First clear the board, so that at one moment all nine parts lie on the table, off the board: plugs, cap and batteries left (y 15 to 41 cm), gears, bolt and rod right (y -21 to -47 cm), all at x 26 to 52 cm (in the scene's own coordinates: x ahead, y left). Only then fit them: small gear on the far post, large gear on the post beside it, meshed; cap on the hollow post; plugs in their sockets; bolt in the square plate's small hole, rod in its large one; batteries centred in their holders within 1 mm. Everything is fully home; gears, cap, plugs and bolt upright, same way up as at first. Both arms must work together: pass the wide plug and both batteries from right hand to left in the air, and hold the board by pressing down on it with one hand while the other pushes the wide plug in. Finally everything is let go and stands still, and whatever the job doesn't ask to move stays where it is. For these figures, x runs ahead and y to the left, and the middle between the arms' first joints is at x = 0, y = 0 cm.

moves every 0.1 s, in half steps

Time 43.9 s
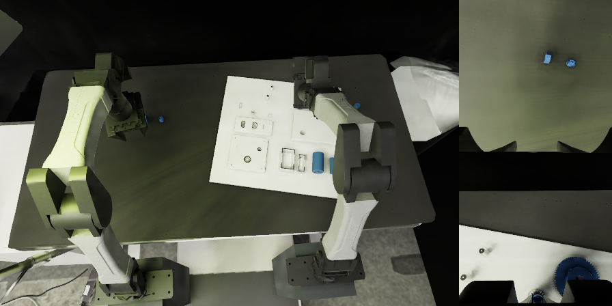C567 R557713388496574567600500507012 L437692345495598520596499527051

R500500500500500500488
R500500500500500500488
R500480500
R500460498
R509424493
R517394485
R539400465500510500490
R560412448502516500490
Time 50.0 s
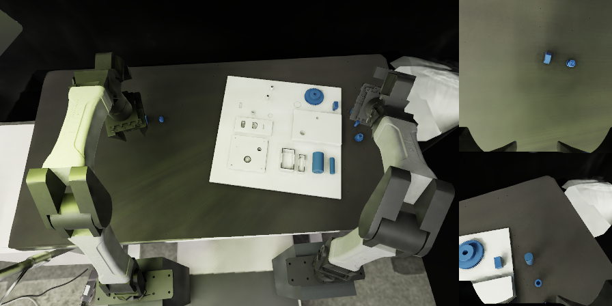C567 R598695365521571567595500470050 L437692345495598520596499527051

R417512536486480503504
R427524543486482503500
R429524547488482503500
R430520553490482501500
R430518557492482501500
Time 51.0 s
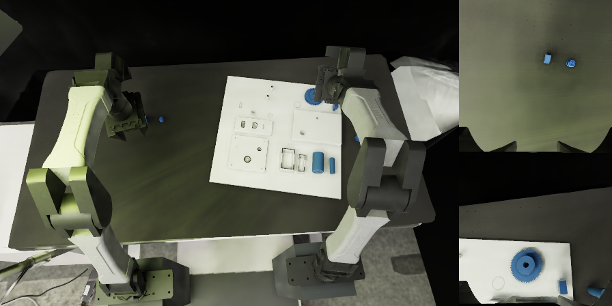C567 R575699382506575566600500492053 L437692345495598520596499527051

R472528530496492500500
R478522521496494500500
R487522517
R491520517
R493524520
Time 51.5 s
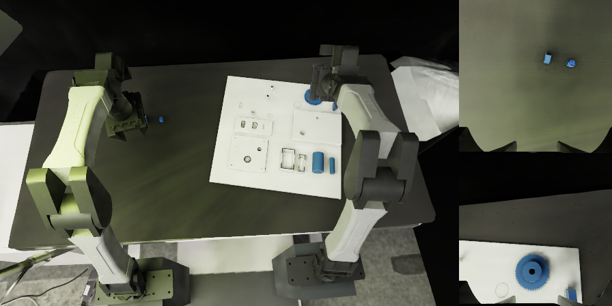C567 R572702386504576565600500494053 L437692345495598520596499527051

R493526520
R492526522
R492522524
R492514524
R492508524
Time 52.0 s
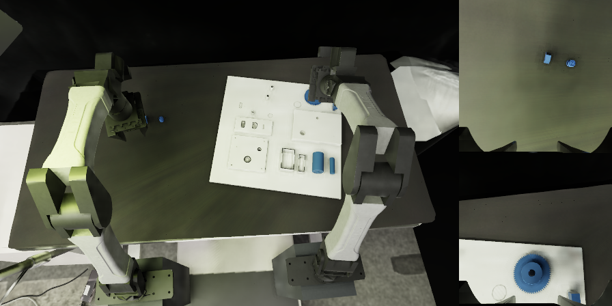C567 R572705386504578563600499494053 L437692345495598520596499527051

R492506522
R493504520
R491506517
R491508515
R493508514
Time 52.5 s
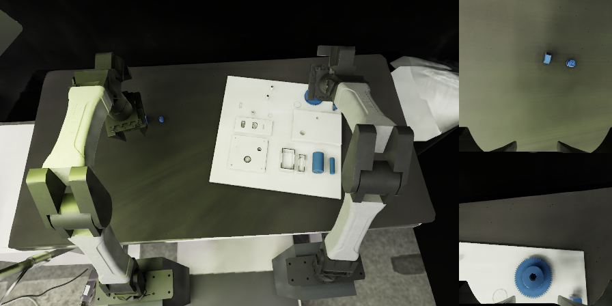C567 R572706388504577564600499495053 L437692345495598520596499527051

R495504510
R500500506
R502496502
R500498500
hold
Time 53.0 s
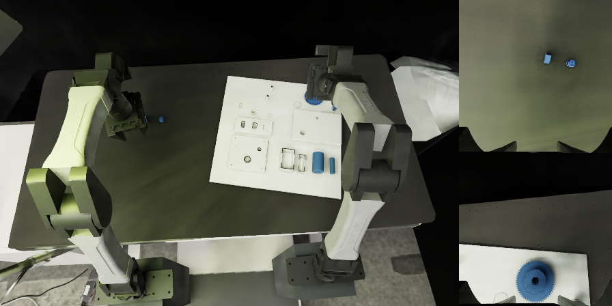C567 R571706389503576564600499496053 L437692345495598520596499527051

hold
R499506512
R500512522
R500516526
R499522520
R499524512
R499520512
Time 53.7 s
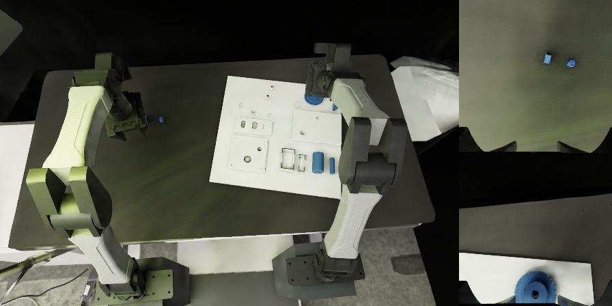C567 R571709393503577564600499496053 L437692345495598520596499527051

R497516510
R499514510
R498516506
R500520506
R500516504
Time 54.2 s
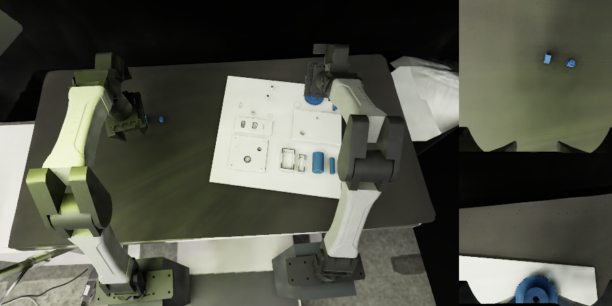C567 R571711395503576565600499496053 L437692345495598520596499527051

R498514500
R498510498
R498510498
R498510496
R498510496
R498510496
R498510496
R500508496
